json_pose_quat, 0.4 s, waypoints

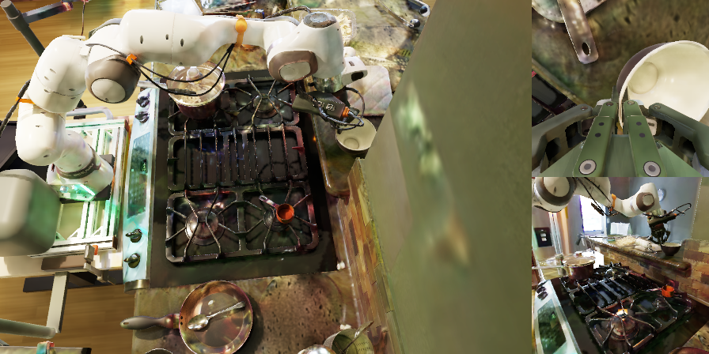R 810 -51 221, 25 -20 -95, 77 -55 32, 4. Camera 568 -634 1110, 2 45 -89, 100 -8 -1
{"arm": {"position": [0.810, -0.051, 0.221], "rotation": [0.149, 0.879, 0.448, 0.064], "gripper": 0.004}}

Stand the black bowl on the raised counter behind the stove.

{"arm": {"position": [0.814, -0.051, 0.221], "rotation": [0.136, 0.875, 0.459, 0.069], "gripper": 0.000}}
